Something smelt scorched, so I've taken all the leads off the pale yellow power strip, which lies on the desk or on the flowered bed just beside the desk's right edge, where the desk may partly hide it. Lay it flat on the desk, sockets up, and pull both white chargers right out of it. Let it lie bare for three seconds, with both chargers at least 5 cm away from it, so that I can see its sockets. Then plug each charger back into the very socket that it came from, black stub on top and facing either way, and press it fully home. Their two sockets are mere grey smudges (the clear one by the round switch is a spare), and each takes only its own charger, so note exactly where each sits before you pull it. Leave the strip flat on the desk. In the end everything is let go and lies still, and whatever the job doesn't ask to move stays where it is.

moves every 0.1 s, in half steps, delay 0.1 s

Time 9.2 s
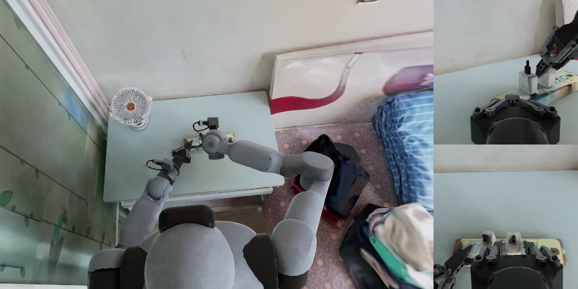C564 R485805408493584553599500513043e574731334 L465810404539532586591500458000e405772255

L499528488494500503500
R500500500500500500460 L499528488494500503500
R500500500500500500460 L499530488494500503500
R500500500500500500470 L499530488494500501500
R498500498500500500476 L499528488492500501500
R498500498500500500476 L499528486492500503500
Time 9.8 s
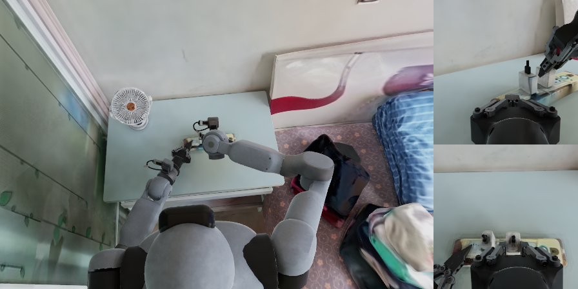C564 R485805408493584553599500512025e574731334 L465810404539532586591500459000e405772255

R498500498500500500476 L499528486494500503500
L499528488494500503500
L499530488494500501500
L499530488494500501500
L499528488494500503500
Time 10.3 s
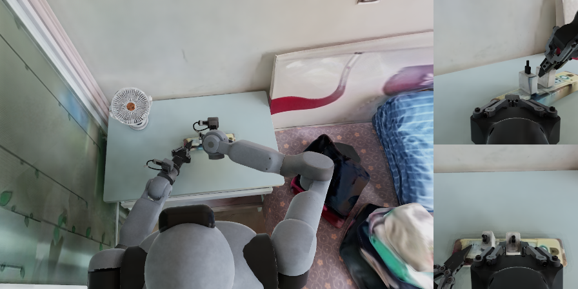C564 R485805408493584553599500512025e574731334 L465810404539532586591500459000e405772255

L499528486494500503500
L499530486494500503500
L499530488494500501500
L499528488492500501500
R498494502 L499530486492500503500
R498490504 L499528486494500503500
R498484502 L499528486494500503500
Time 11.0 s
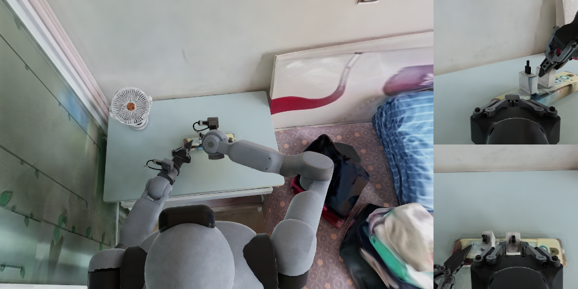C564 R485805408494584553599500512025e574730335 L465810404539532586591500459000e405772255

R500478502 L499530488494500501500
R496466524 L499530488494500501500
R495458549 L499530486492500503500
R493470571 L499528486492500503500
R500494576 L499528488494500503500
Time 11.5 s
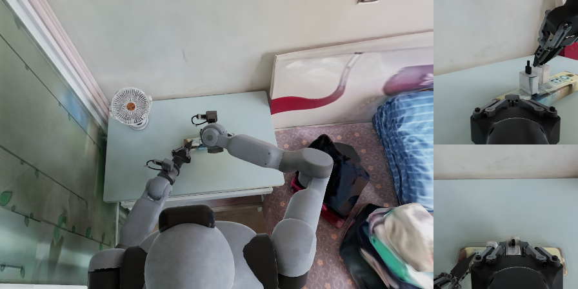C564 R483799415492584553599501514014e571728337 L465810404539532586591500459000e405772255

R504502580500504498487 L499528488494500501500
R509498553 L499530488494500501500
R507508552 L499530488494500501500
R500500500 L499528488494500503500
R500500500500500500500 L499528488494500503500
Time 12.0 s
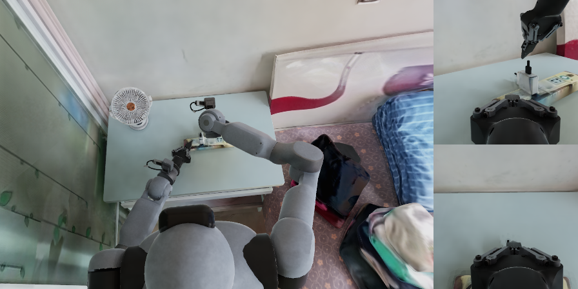C564 R482800426494584553599500512000e565727340 L465810404539532586591500459000e405772255

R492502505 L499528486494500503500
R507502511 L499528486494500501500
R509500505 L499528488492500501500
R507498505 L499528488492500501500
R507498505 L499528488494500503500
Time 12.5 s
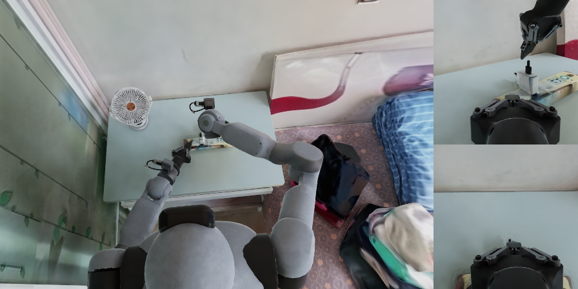C564 R480800426492585553599501513000e565727340 L465810404539532586591500459000e405772255

R506500503 L499528486494500503500
R504500502 L499528486494500503500
L499528488494500501500
L499528488494500501500
L499528486494500503500
R501502494492502499540 L499528486494500503500
R499502488486502497540 L499528488494500501500
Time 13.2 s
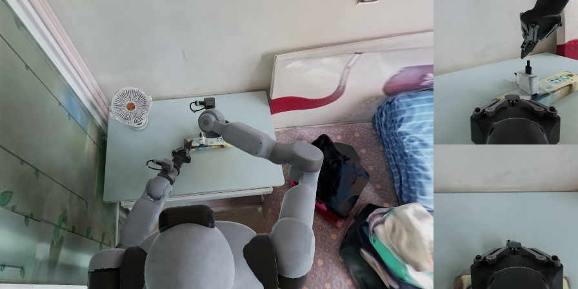C564 R482801425493586551599500513009e564725341 L465810404539532586591500459000e405772255

R493496487480502498539 L499528488494500501500
R492498485476504496520e472464523 L499528486494500503500
R497496494486504497508e482460522 L499528486494500503500
R502496498490502497500 L499528486494500501500
R499502488486502497500 L499528486494500501500
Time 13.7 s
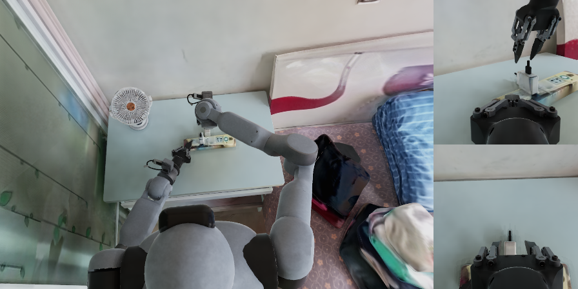C564 R481801421496593536599500510048e559720345 L465810404539532586591500459000e405772255

R495498490486502497500 L499528488494500501500
R495498494490500499500e485466516 L499530488494500503500
R497498494490502499500e487460515 L499528486494500503500
R503498494487502495500 L499528486492500501500
R497500494492500497500 L499528488492500501500
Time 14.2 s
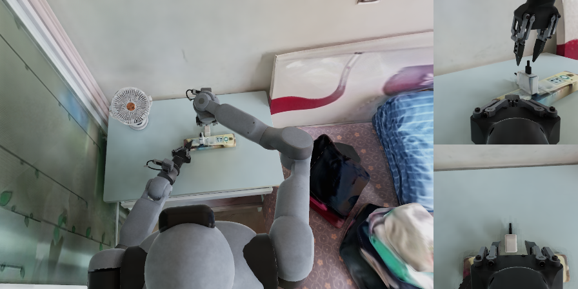C564 R480801418499597524600499509048e555714348 L465810404539532586591500459000e405772255

L499528488494500503500
Re500486504 L499528488494500503500
Re500486504 L499528488494500503500
L499528488494500501500
L499528488494500501500
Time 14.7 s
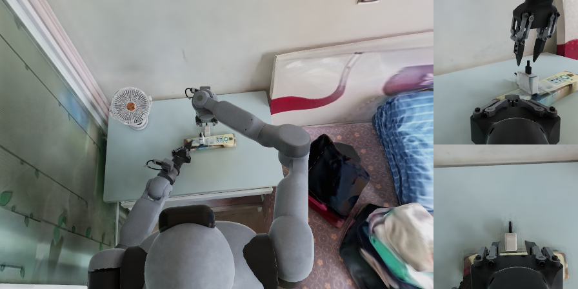C564 R480800419499597523600499509048e553713349 L465810404539532586591500459000e405772255

L499528488494500503500
L499528488494500503500
L499528488494500503500
L499528488494500501500
L499528488494500501500
L499528488494500501500
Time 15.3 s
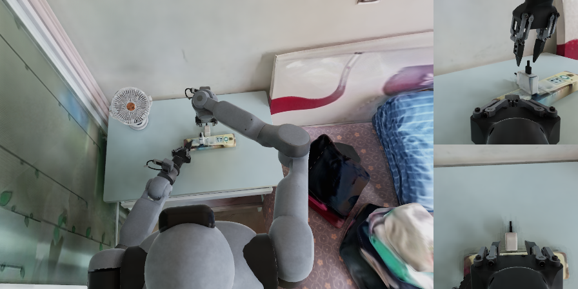C564 R480801418499597523600499509048e553713349 L465810404539532586591500459000e405772255

L499528488494500503500
R499520506 L499528488494500503500
R499536508500498502500 L499528486494500503500
R502542504498496500500 L499528486494500501500
R504528504e492490505 L499528488494500501500
R500520504e493482507 L499528488494500501500
R505516508502498500500 L499528488492500503500
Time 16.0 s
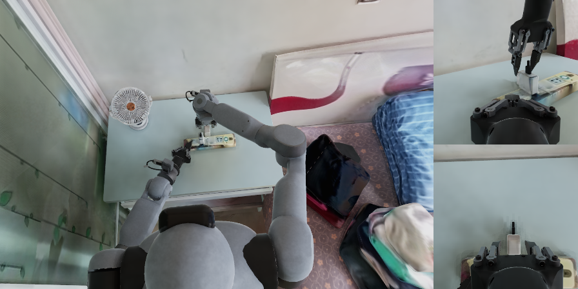C564 R479808420497597523599500511048e551713349 L465810404539532586591500459000e405772255

R504518504 L499528486492500503500
R504518502 L499528488494500501500
R504516502e490486505 L499528488
R502516502e489480507 L499530486494500503500
R507510507500498498500 L499528486494500503500
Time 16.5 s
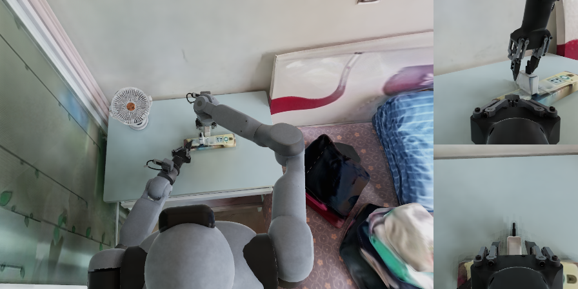C564 R479812421496597523599501512048e550712349 L465810404539532586591500459000e405772255

R504512504 L499528486494500501500
R502508502 L499528486494500501500
R502506500 L499528488494500501500
Re498492502 L499528488494500503500
Re498492502 L499528488494500503500
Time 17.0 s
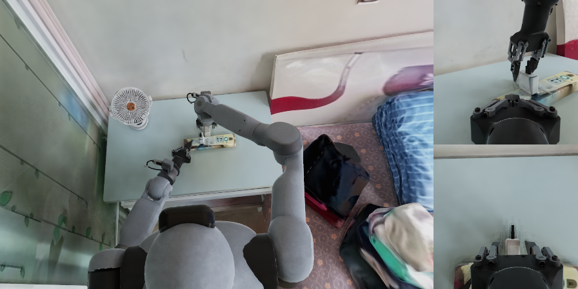C564 R479813421496597522599501513048e548711350 L465810404539532586591500459000e405772255

L499528486494500501500
L499528486494500501500
L499528488494500503500
L499528488492500503500
L499528488492500501500
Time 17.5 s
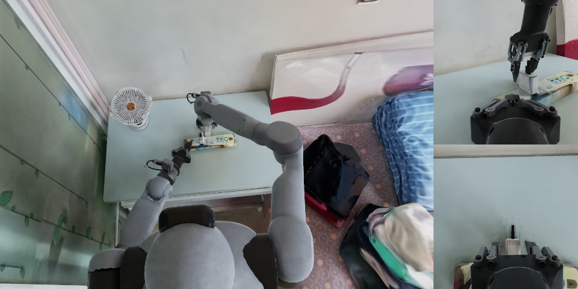C564 R479813421497597522599501513048e548710350 L465810404539532586591500459000e405772255

L499528488494500501500
L499528488494500503500
R500500500500498500460 L499528488494500503500
R500500500500498500460 L499528486494500503500
R500498500502500500464 L499528486494500501500
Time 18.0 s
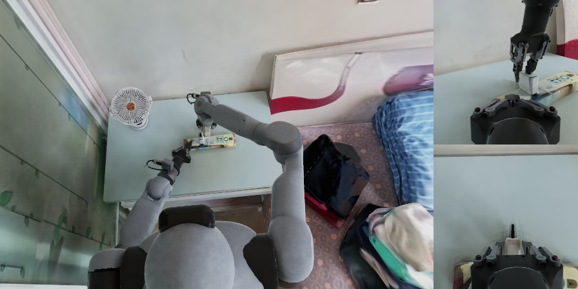C564 R479813421497597522599500513025e548710350 L465810404539532586591500459000e405772255

R500498500502500500476 L499528488494500501500
R500498500500500500476 L499528488494500501500
R500500500500500500476 L499528486494500503500
L499528486494500503500
L499528488494500501500
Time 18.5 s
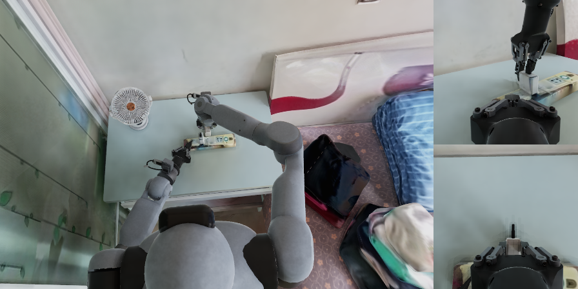C564 R479813421497597523599500513025e551709350 L465810404539532586591500459000e405772255

L499528488494500501500
L499528486494500503500
L499528486494500503500
L499528486494500501500
L499528486494500501500
L499528488494500501500
R502474502 L499528488494500503500
R502448502 L499528488494500503500
R515434492514500503490 L499528488494500501500
R532438475526500503490 L499528488492500501500
R537460452530496503490 L499528486492500503500
R529474445533494505490 L499528488494500503500
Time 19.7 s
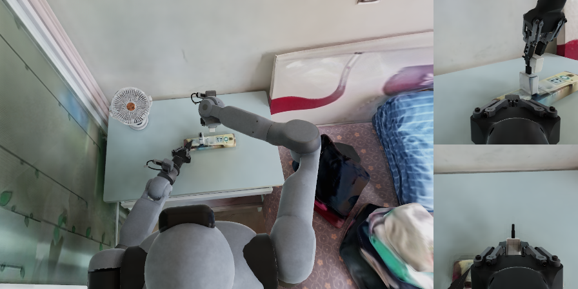C564 R486799419496592539599499511025e564704347 L465810404539533586591500459000e405772255

R528488439533496505490 L499528488
R528494437533498505490 L499528488494500501500
R524500435533496505490 L499528486494500501500
R524504437532498503490 L499528486494500501500
R522510440530498503490 L499528488494500503500
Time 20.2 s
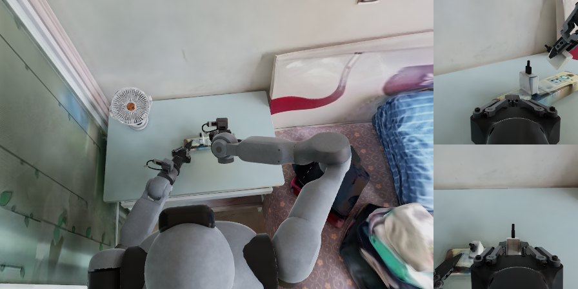C564 R495796408493573568599499511025e582707339 L465810404539532586591500459000e405772255

R518512440531498505490e533546467 L499528488494500503500
R522514441532500503490e527554467 L499528488494500501500
R520518440530500503490 L499528488494500501500
R520518442531498505490 L499528486494500503500
R525516445532500503490 L499528486494500503500
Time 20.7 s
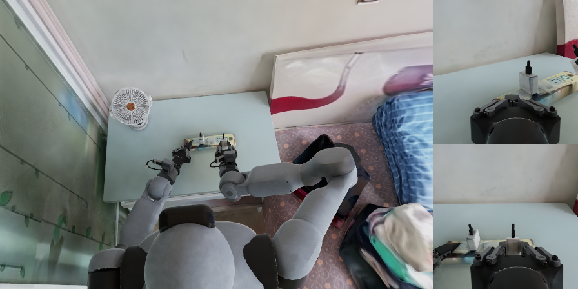C564 R500795396489545589599500512025e588719331 L465810404539532586591500459000e405772255

R527520445530502503490 L499528488494500501500
R521518448530500503490e513580444 L499528488494500501500
R525524451530500501490e517590430 L499528486494500501500
R532534457526504501490 L499528486494500503500
R521528474518504500490 L499528488494500503500
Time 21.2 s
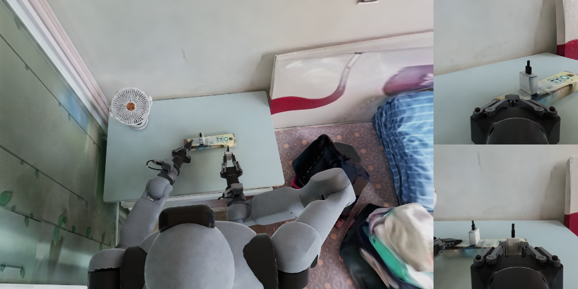C564 R504797385488518598599500512025e590733321 L465810404539532586591500459000e405772255

R509528489506500499490e508542455 L499528488494500501500
R504528498e515538448 L499528486492500501500
R512528499502504500490 L499528486492500501500
R506520499 L499528488494500503500
R502516500e507524465 L499528488494502503500
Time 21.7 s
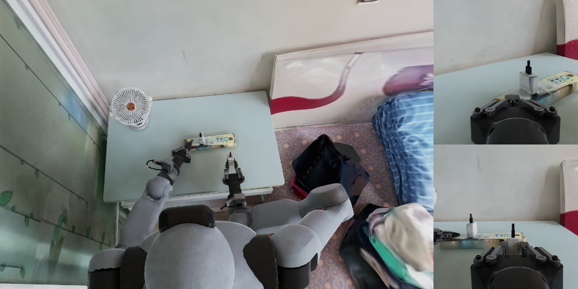C564 R506804382489512599599500511025e590743312 L464810404539532586591500459000e405772255

R502514502e512526457 L499528488494502503500
R510516501 L499528488494500501500
R506512501 L499528488494500501500
R502510502e507518467 L499528488494500503500
R500512500e508522457 L499528488494500503500
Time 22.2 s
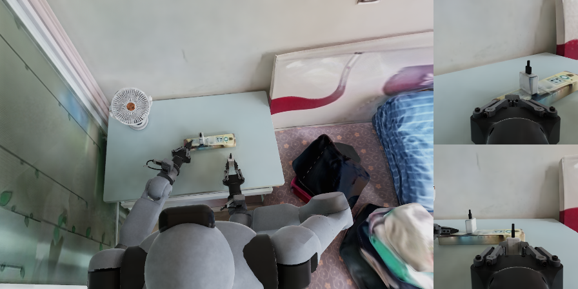C564 R505806382488512599599500512025e591747306 L464810404539532586591500458000e405772255

R508510499 L499528488494500501500
R506504501 L499528488494500501500
R504502502 L499528488494500503500
L499528488494500503500
L499528488494500501500
L499528488494500501500
L499528488494500503500
L499528486494500503500
R500502502 L499528486494500501500
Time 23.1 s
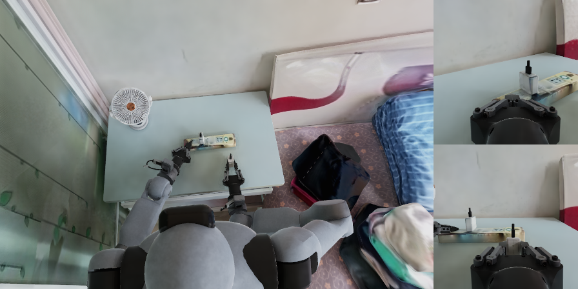C564 R507807382489512599599500511025e592750301 L464810404539532586591500458000e405772255

R500506500 L499528488494500501500
R500508500 L499528488494500503500
R498510500e501516470 L499528488494500503500
R500500500 L499528486494500501500
R500500500500500500490 L499528486492500501500
L499528488492500503500
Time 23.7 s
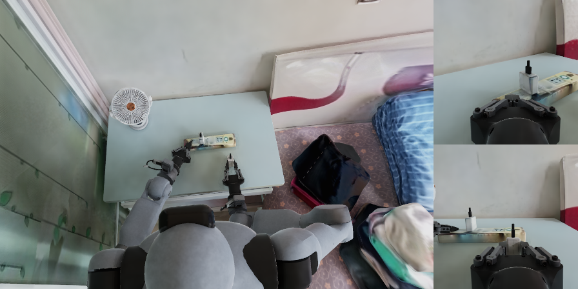C564 R507807382489511599599500511025e592751298 L464810404539532586591500459000e405772255

L499528488494500503500
L499528488
Re497496510 L499528488494500501500
Re497496510 L499528488494500501500
L499528488494500503500
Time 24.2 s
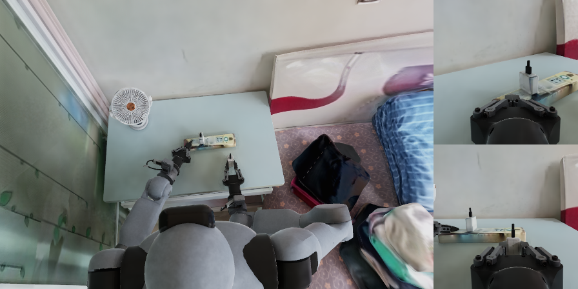C564 R506807382489511599599500511025e592751299 L464810404539532586591500458000e405772255

L499528488494500503500
L499528488494500503500
R500500500500500500518 L499528488494500501500
R500500500500500500518 L499528488494500501500
R500500500500500500516 L499528488494500503500
R500500500500500500505 L499528488494500503500
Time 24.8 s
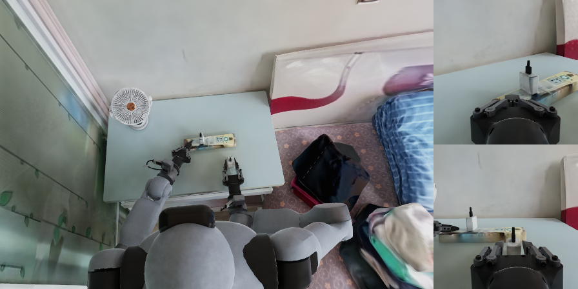C564 R506807382489511599599500511041e592751299 L464810404539532586591500458000e405772255

L499528486494500501500
L499528488494500501500
L499528488494500503500
L499528488494500503500
L499528486494500501500
L499528486494500501500
L499528488494500503500
L499528488494500503500
L499528488494500501500
L499528488492500501500
L499528488492500503500
R500474500490500499500 L499528488494500503500
R500450500480500498500 L499528488
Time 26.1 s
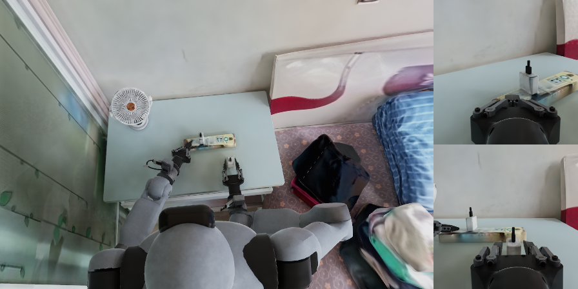C564 R507808382490516598599498511042e593749300 L464810404539532586591500458000e405772255

R488418505474498501500 L499528486494500501500
R480408506468498499500e536460500 L499528486494500501500
R458424520466498499500e505484512 L499528488494500503500
R440450528466500501500 L499528488494500503500
R434466539470500501500 L499528486494500501500
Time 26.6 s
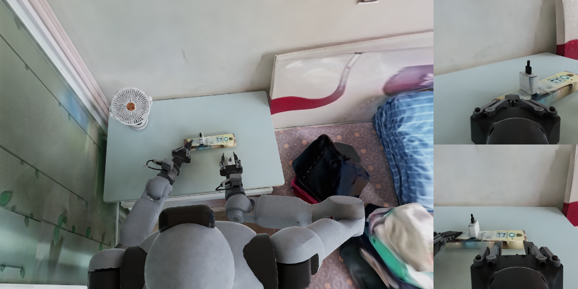C564 R501794385491546588599498511042e596742305 L464810404539532586591500458000e405772255

R434474541470498499500 L499528486494500501500
R461482532482500498500 L499528488494500503500
R461482534482500498500e451516533 L499528488494500503500
R451498533470500497500e434518543 L499528488494500501500
R459482536482502500500 L499528488494500501500
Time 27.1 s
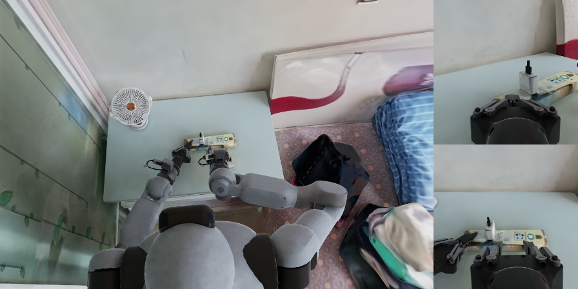C564 R487792392491568573599500513042e583745317 L464810404539532586591500458000e405772255

R469488531484502498500 L499528488494500503500
R466498523480500498500 L499528486494500503500
R467488531484502500500 L499528486494500501500
R478494524486502497500 L499528488494500501500
R487496515494500499500e487470531 L499528488494500501500
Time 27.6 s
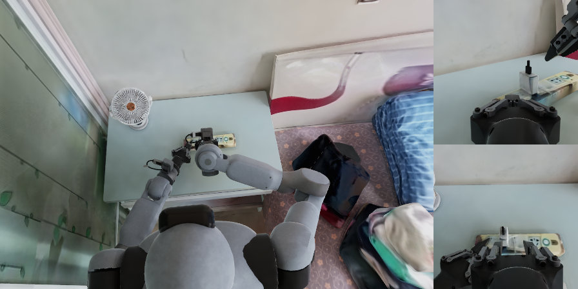C564 R478790397493579561599500512042e571744326 L464810404539532586591500458000e405772255

R491496513496500498500e495464533 L499528486494500503500
R491498511492500499500 L499528486494500503500
R487496511494500499500 L499528488492500503500
R491498509494500499500e490470525 L499528488492500501500
R491498507494500499500e495462529 L499528488494500501500
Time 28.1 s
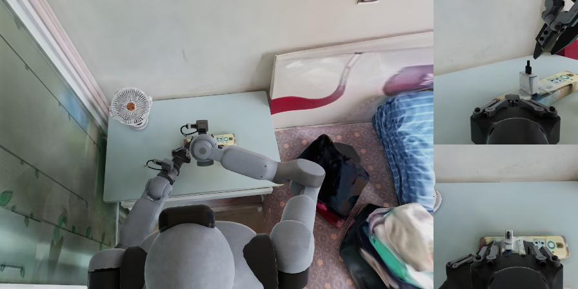C564 R475790399493583556599500512042e567738332 L464810404539533586591500459000e405772255

R495494513496500498500 L499528488
R491500509 L499528486494500503500
R491500507496500500500e494470521 L499528486494500503500
R494498503e498470518 L499528486494500503500
R503494508 L499528486494500501500
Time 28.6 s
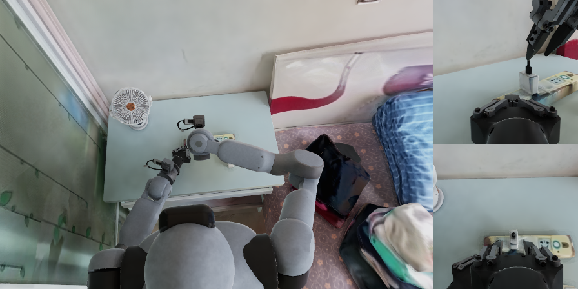C564 R473790401493585553599500512042e566733337 L464810404539532586591500458000e405772255

R504502502 L499528486494500501500
L499528486494500501500
L499528488494500503500
L499528488494500503500
L499528488494500501500
L499528488494500501500
R499520506 L499528488494500503500
R497538512 L499528486494500503500
R499550512 L499528486494500501500
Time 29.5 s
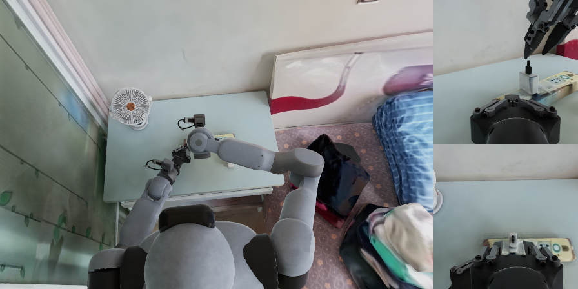C564 R473793403493584553599500512042e566731338 L464810404539532586591500458000e405772255

R499544512e490500503 L499528488494500501500
R499538510e492496505 L499528488494500501500
R499526510 L499528488494500503500
R499516506 L499528486492500503500
R498514504 L499528486492500501500
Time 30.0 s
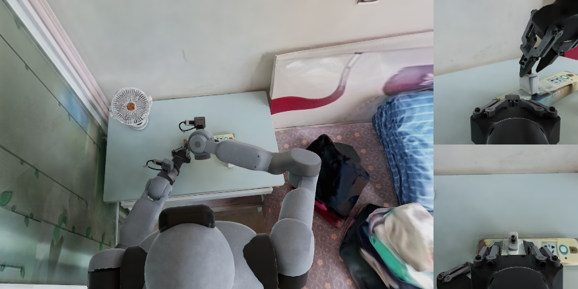C564 R473801406494585553599500512042e565732338 L464810404539532586591500459000e405772255

R496516502 L501528488494500501500
R498516502 L501528488
R498514502 L499530488494500503500
R498514502e495494507 L499528488494500503500
R496514502e495492507 L501528486494500501500
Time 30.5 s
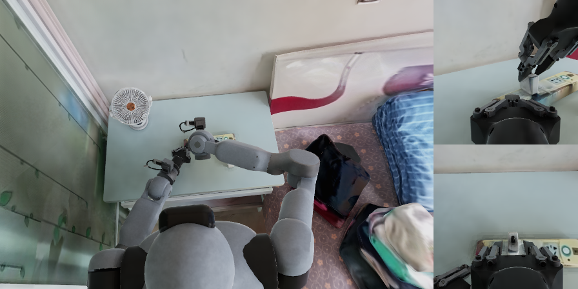C564 R473805406493585553599500512042e564733338 L464810404539532586591500459000e405772255

R498508504 L501528486494500501500
R498504502 L499528488494500501500
L499528488494500503500
L501528488494500503500
L501528488494500501500
L499528486494500501500
L499528486494500501500
L501528488494500501500
L501528488494500503500
R500500500500500498460 L499528486494500503500
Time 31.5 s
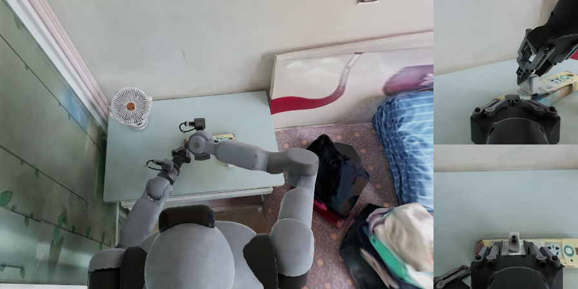C564 R473806407494585553599500512042e563732338 L464810404539532586591500459000e405772255

R500500500500500498460 L499528486492500501500
R500500500500500500471 L501528488492500501500
R498498500500500500482 L501528488494502503500
R498498500500500500482 L501528486494502503500
R498500500500500500482 L501528486494500501500
L501528488494500501500
L501528488494500501500
L501528486494500503500
L501528486494500503500
L501528486494500501500
L501528486494500501500
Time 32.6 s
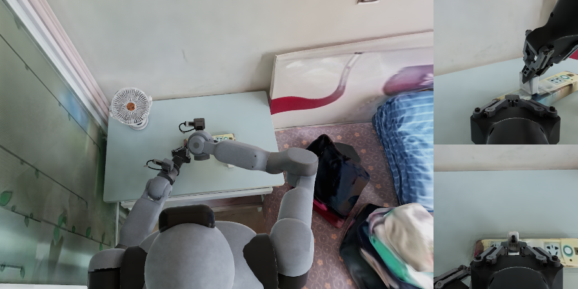C564 R473806407494585553599499512019e563732338 L464810404539532586591500459000e405772255

L501528486494500501500
L501528486494502501500
R498494502 L501530486494502501500
R498490504 L501530488494500501500
R498484504 L501528488492500503500
R498478502 L501528486492500503500
R500450498 L499514492496500500500
R501426494 L500500500500500500500
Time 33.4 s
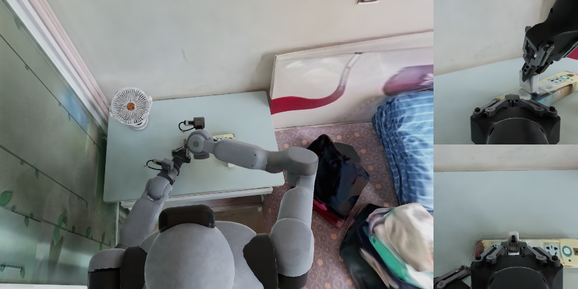C564 R472802406495585552599499512019e564731339 L464810404539532586591500459000e405772255

R504452498 L500502498
R509478473 L498486496
R520490442e529492493 L497470494
R519490430e531490493 L495458494
R519490432 L487454475
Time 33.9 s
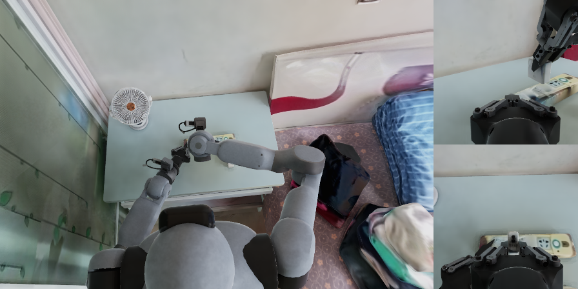C564 R475794397494585553599499511019e568728339 L464805404539533586591500458000e403772253

R520492436 L482454460
R516498440 L482460458
R514498454e516484500 L487468469
R512498463e513474507 L490478477
R513494473 L490484483
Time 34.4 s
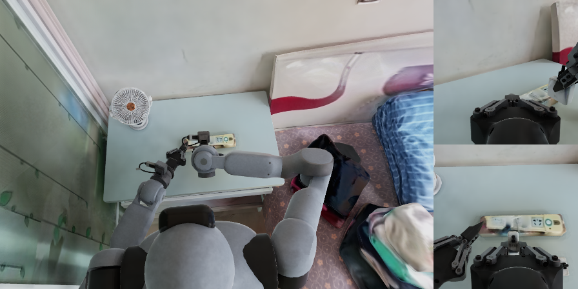C564 R479793385494585553599500512019e574726337 L461797395539533586591500458000e399769246

R512498475 L492488485
R510498479 L493490489
R508500481e503472512 L495492488
R509500485e502464516 L495494490
R509496491 L495494492
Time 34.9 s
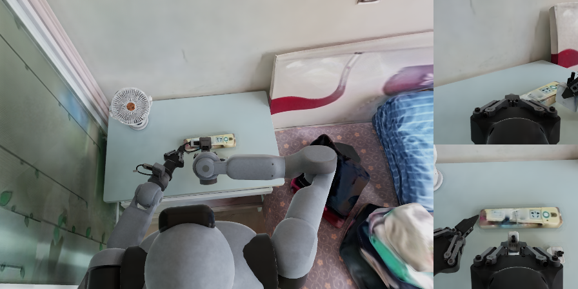C564 R480792380494585553599500512019e575722338 L459794393539533586591500458000e397768243

R507498489 L495494492
R507498487 L493494493
R509500489e499468512 L495496492
R507500493e497468512 L498498496
R506496501
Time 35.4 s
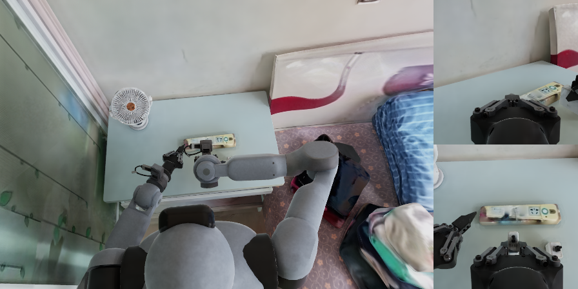C564 R481792377494585553599500512019e576717339 L459793391539533586591500458000e397768242

R504500500
R504500500
hold
hold
hold
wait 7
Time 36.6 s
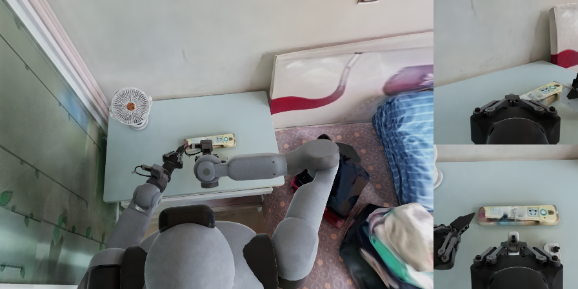C564 R481792377494585553599499512019e576716340 L459793391539533586591500459000e397768242

hold
hold
hold
hold
hold
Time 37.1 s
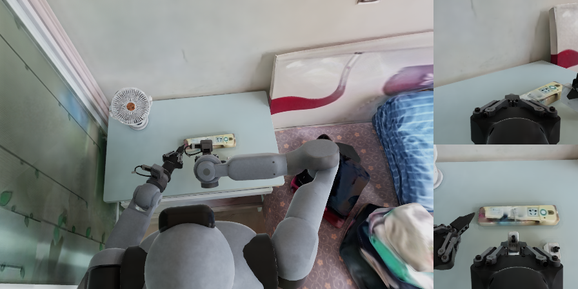C564 R481792377494585553599499512018e576716340 L459793391539533586591500459000e397768242

hold
hold
hold
hold
hold
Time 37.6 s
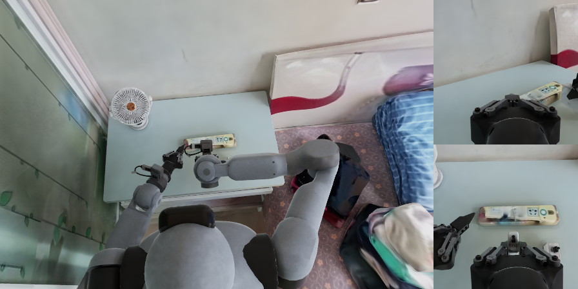C564 R481792377494585553599499512018e576716340 L459793391539533586591500459000e397768242

hold
hold
hold
hold
hold
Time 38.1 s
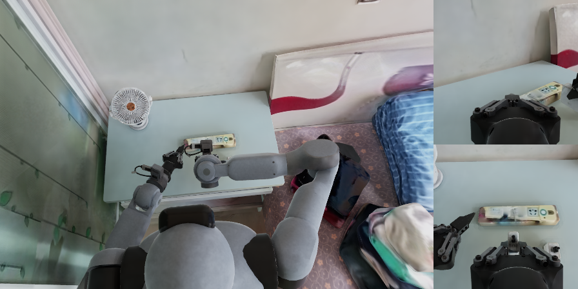C564 R481792377494585553599499512018e576716340 L459793391539533586591500459000e397768242

hold
hold
hold
hold
hold
